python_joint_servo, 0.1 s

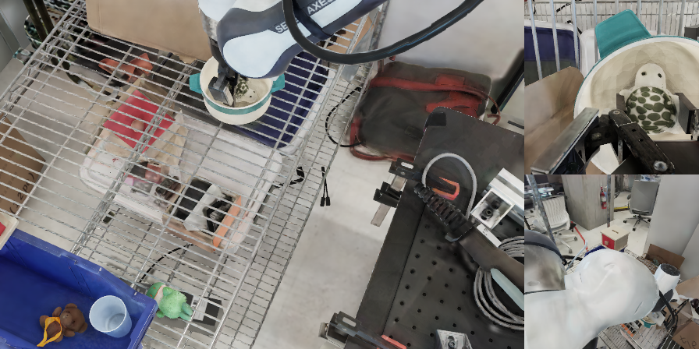R joints -28 57 18 -87 -24 140 -3, 677 -159 24, 0 0 -100, -6 100 0, 51. Camera 371 351 848, 20 -41 -89, -90 -45 0
arm.servo_j([-0.496, 0.996, 0.307, -1.516, -0.426, 2.443, -0.053])
arm.gripper.move(0.051)

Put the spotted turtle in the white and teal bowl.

arm.servo_j([-0.496, 0.996, 0.307, -1.516, -0.426, 2.443, -0.051])
arm.gripper.move(0.016)
